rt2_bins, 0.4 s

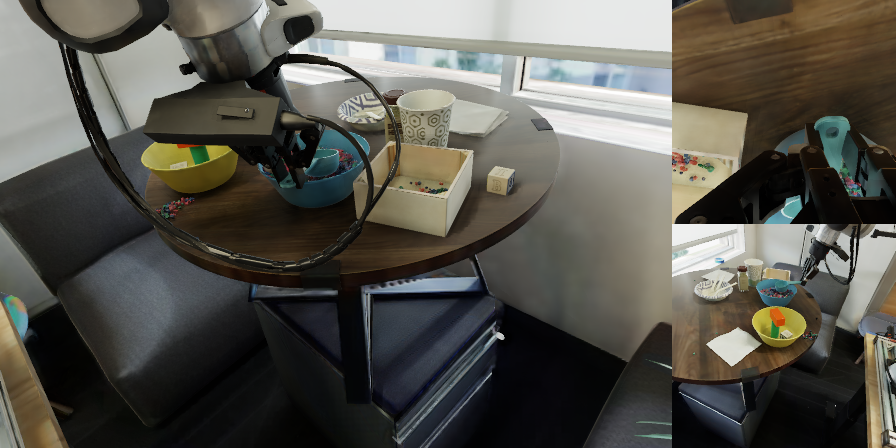R 493 -187 94, 25 11 -96, -46 89 -1, 21. Camera 229 -593 357, 51 63 -59, 71 -69 -13

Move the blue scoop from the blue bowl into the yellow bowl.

0 105 174 174 116 153 158 254
